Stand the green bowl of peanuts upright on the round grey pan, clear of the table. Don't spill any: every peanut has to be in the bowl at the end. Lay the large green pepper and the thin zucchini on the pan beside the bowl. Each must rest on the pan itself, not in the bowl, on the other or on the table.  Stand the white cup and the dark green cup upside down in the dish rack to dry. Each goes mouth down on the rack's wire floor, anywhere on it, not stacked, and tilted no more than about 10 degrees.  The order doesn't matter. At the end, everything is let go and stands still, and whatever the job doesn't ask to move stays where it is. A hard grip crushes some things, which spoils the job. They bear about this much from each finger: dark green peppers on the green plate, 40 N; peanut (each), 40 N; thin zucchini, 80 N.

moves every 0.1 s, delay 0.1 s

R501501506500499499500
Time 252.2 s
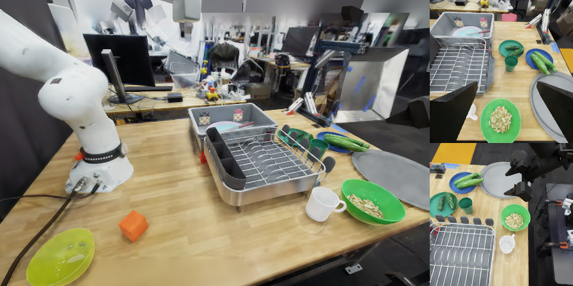C534 R621545351480566572596498528086

R503501512500499498500
R508504528499497496500
R511506540499496494500
R519514553498495492500
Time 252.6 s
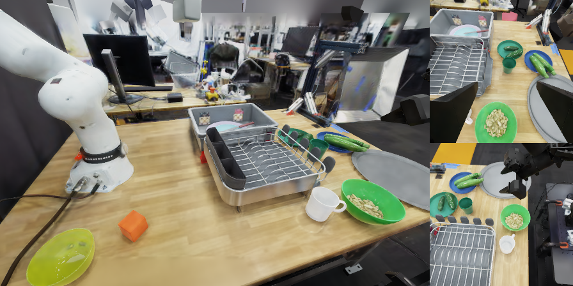C534 R623547358480568571595495531086

R524518559499494492500
R533523560499494492460
R535526557499493493460
R539530552499494494465
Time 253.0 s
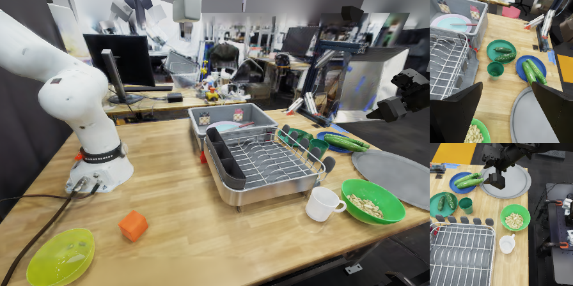C534 R634556381482571568591486539061

R543532548500494494487
R546535543500494494507
R548537539500494495500
R549540534501495495500
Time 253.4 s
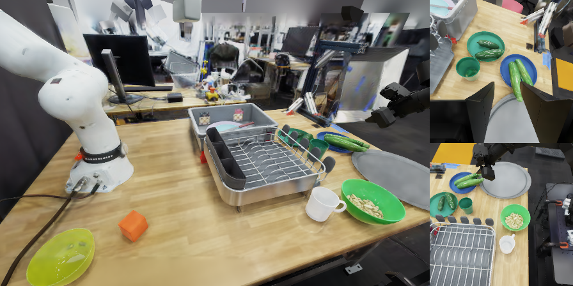C534 R651570399481573565586480547036

R550541530501495495500
R552543525501495496500
R552544520501495496500
R540543516501496497500
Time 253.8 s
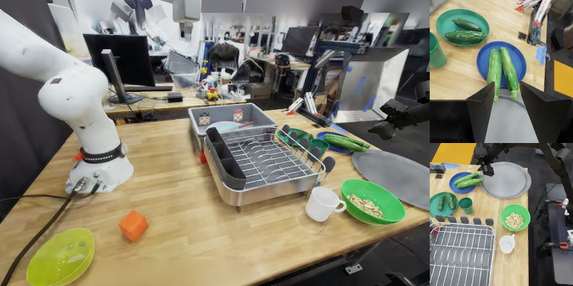C534 R674590411480574564581475554036

R528540516502497498500
R511528513
R502518509
R499508505
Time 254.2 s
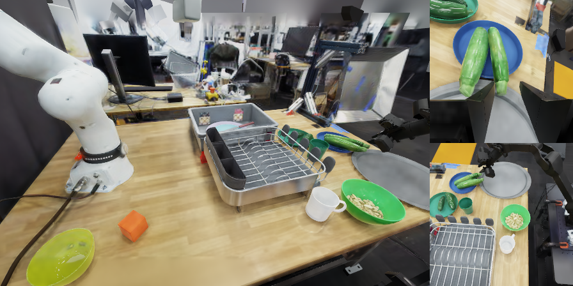C534 R681603415479573565579474555036

R499501502
hold
hold
hold
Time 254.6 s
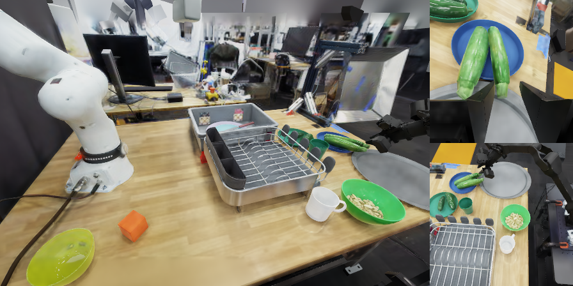C534 R681604416479573565579473556036

hold
R499505503500499500500
R498508506500498500500
R496515512
R495519518501499500500
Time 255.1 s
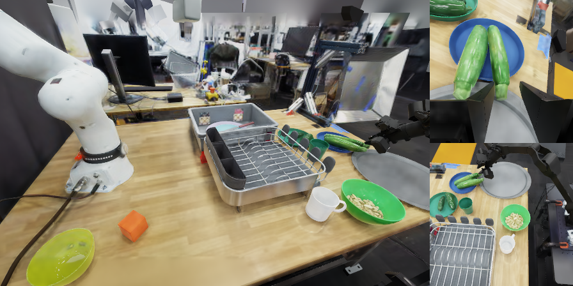C534 R680607418478573565578473557036

R495518517
R496516514
R498511509
R498507507
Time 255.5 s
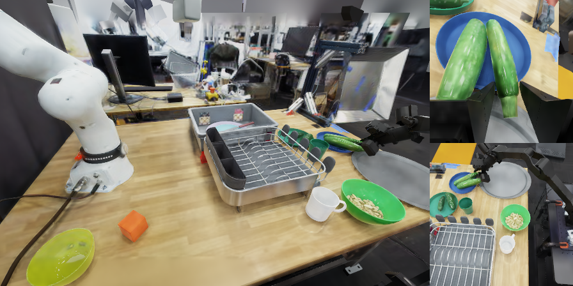C534 R678613423477573565577473557036

R499504503500499500491
R500500502500499500491
R501499500500500500482
R501501500500500500482
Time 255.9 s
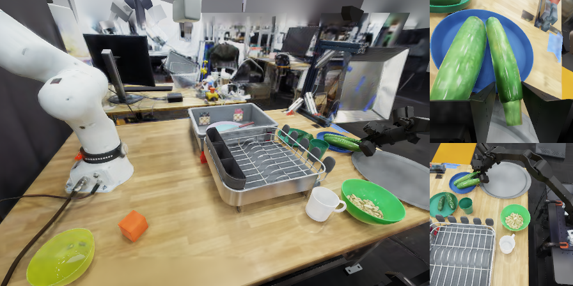C534 R677615424477573565577473558032

R501500500500500500482
R500500500500500500491
R501500500500500500491
R500499500500500500491
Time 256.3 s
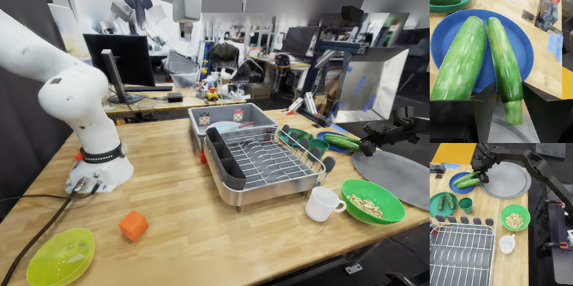C534 R678615424477573565577473558031

R500494499
R501488497
R504479492500503501490
R506472487500506502490
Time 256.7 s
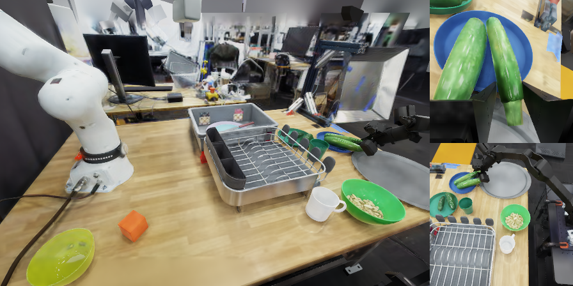C534 R678612423477573564578474557031

R509476478500513505490
R513483472500519507490
R514490457500525509490
R513492446501529511490
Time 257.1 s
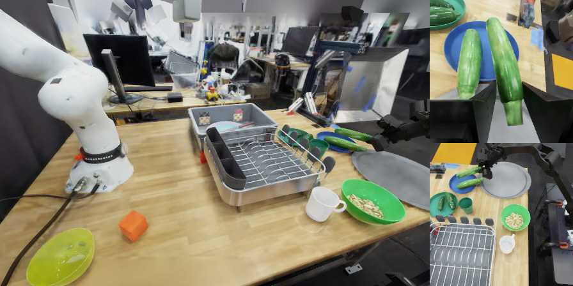C534 R682604414486572568589479540031

R510499435503530512490
R506505430504529512490
R502514434504525511490
R499519441504521509490
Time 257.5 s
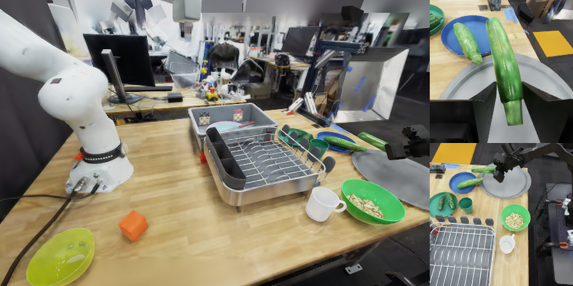C534 R686604385507569572600494496031

R498523458504515506490
R498527471503510504490
R499522487501504502490
R499517496
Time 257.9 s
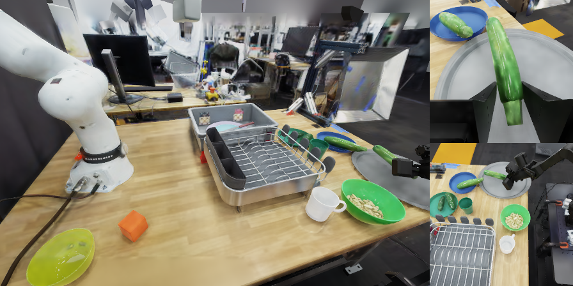C534 R685611372514567573598500481030

R500508500
R500502500
hold
hold
